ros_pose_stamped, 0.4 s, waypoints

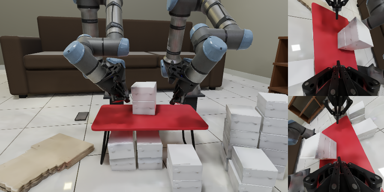R 401 -194 312, -31 62 -72, 84 -18 -52, 0. L 441 6 311, -54 -27 -79, -84 18 51, 1. Camera 1203 -216 569, -95 12 -28, 12 99 1
right_pose: {position: {x: 0.4012, y: -0.1939, z: 0.3122}, orientation: {x: -0.765, y: -0.524, z: -0.050, w: 0.372}}
right_gripper: {position: 0.0002}
left_pose: {position: {x: 0.4408, y: 0.0059, z: 0.3107}, orientation: {x: 0.635, y: -0.703, z: -0.086, w: 0.310}}
left_gripper: {position: 0.0006}

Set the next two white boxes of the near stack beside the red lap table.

right_pose: {position: {x: 0.3816, y: -0.2029, z: 0.3197}, orientation: {x: -0.768, y: -0.520, z: -0.055, w: 0.370}}
right_gripper: {position: 0.0000}
left_pose: {position: {x: 0.4237, y: -0.0068, z: 0.3207}, orientation: {x: 0.632, y: -0.707, z: -0.085, w: 0.305}}
left_gripper: {position: 0.0004}
